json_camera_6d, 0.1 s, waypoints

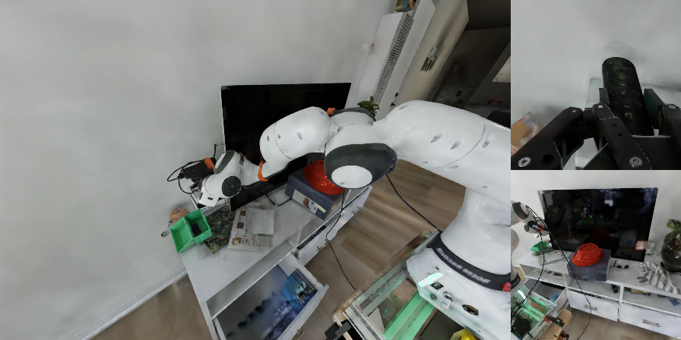R -277 62 801, -58 2 81, 73 -42 54, 39. Camera 1157, 4 -85 -53
{"arm": {"position": [-0.277, 0.062, 0.801], "rotation": [-0.354, -0.907, -0.229, 0.730, -0.421, 0.538], "gripper": 0.039}}

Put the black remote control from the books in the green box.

{"arm": {"position": [-0.277, 0.070, 0.788], "rotation": [-0.346, -0.910, -0.228, 0.737, -0.414, 0.534], "gripper": 0.000}}
